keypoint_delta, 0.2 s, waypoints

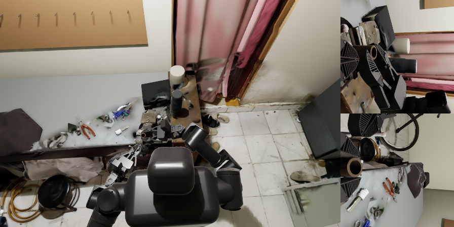R -159 1002 415, -95 31 -2, -2 0 100, 30. L -179 1001 351, 49 14 86, 87 -1 -49, 0. Camera 1175, 0 87 49, 100 0 0

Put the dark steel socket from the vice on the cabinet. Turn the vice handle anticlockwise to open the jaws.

R500500500500500530501500470 L464508502498501501498501501
